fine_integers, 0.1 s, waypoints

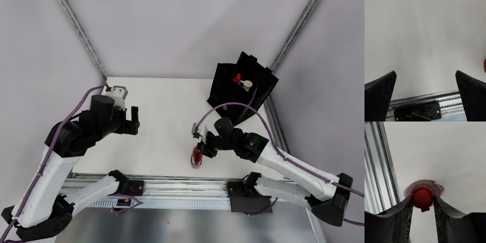R 143 -58 189, 19 74 -64, 97 -26 -1, 30. L 199 235 323, 76 -13 -63, -18 -98 -1, 86. Camera -119 11 855, 51 1 -86, 2 -100 0
14342,-5825,18905,-19443,-14912,-9087,3046,19914,23480,32257,27659,-2536,13139,8640

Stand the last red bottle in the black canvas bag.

14863,-5081,21912,-19407,-14890,-9150,0,19865,23504,32325,27644,-2444,13153,8640
